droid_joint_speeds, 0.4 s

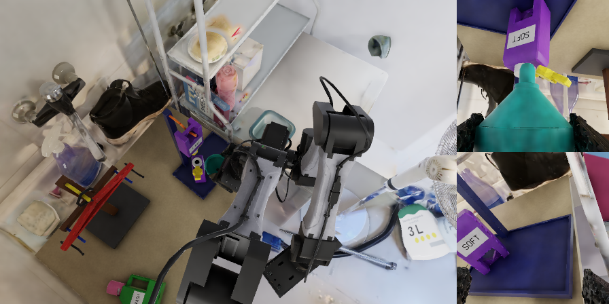R joints -44 135 30 64 -75 -9, 324 -232 154, 80 56 -19, 41 -76 -50, 81. L joints -57 111 78 -50 -41 95, 302 -102 260, 60 29 -75, -49 87 -5, 61. Camera 71 30 987, 32 -23 -92, -58 -81 0

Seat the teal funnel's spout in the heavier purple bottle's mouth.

[-0.01, 0.02, 0.01, -0.01, 0.00, -0.02, 0.14, 0.15, 0.04, 0.04, 0.14, 0.01, 0.19, 0.78]
